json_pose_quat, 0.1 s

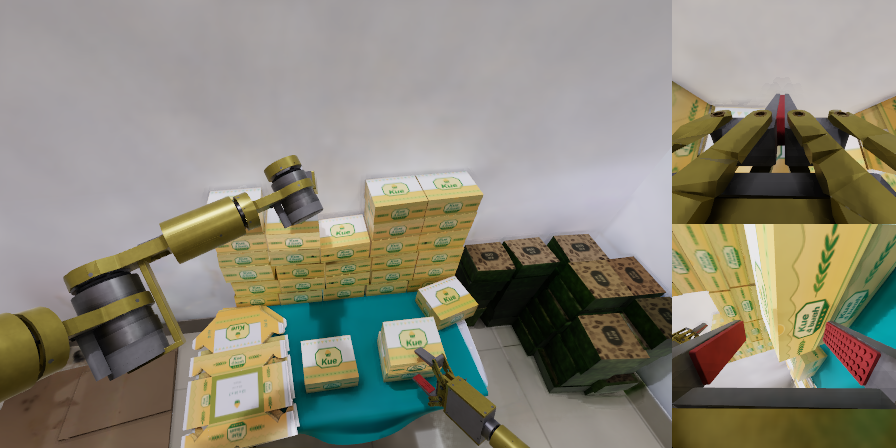R 398 -205 126, 78 54 -33, -36 -5 -93, 82. L 756 94 394, 70 1 -71, 8 -99 7, 0. Base. Camera 62 -2 953, 71 1 -70, 1 -100 0
{"right": {"position": [0.398, -0.205, 0.126], "rotation": [0.533, -0.688, 0.439, -0.225], "gripper": 0.082}, "left": {"position": [0.756, 0.094, 0.394], "rotation": [0.016, 0.924, 0.052, 0.378], "gripper": 0.000}, "base": [0.000, 0.000, 0.000]}

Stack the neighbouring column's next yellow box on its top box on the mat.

{"right": {"position": [0.396, -0.206, 0.138], "rotation": [0.532, -0.689, 0.438, -0.227], "gripper": 0.083}, "left": {"position": [0.757, 0.094, 0.394], "rotation": [0.016, 0.924, 0.053, 0.378]}}
